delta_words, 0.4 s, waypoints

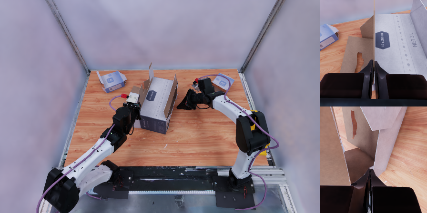R 91 825 518, -72 63 31, 63 77 -9, 0. L -123 740 476, 26 19 95, 96 2 -27, 2. Camera 953, -2 85 53, 100 2 0

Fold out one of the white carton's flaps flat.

R left 31 down 20 away 1 tipnear 1 L right 0 tipaway 1 close 2
